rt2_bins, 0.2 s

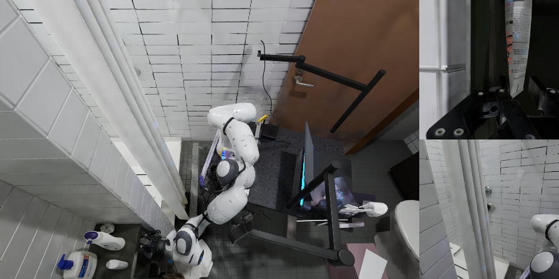R 312 648 -44, 97 1 -24, -1 100 1, 28. Camera -79 699 1120, 16 -55 -82, -96 -27 0

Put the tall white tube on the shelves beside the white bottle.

0 128 129 128 129 129 127 179
